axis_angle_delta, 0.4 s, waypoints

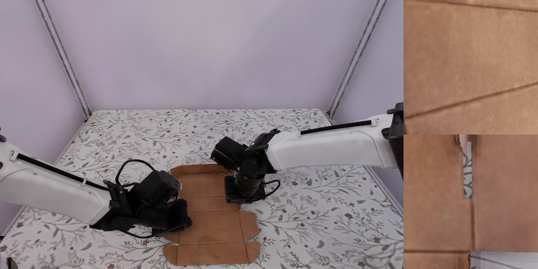R 269 -87 27, 22 5 -97, 4 -100 -4, 1. L 203 59 15, 27 -56 -79, 2 -81 58, 0. Camera -91 8 578, 77 2 -64, 2 -100 -2

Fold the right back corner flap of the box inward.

right position: -0.4 -0.1 1.3; rotation: 0.76 0.62 0.19 1.7; gripper: 4.4
left position: 0.0 0.0 0.0
